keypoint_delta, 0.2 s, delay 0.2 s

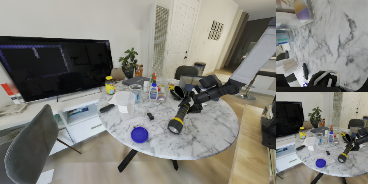R 264 329 419, -66 68 32, 62 74 -27, 52. Camera 394, 0 46 89, 100 0 0

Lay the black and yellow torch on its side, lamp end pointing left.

R502503510574588454527509455
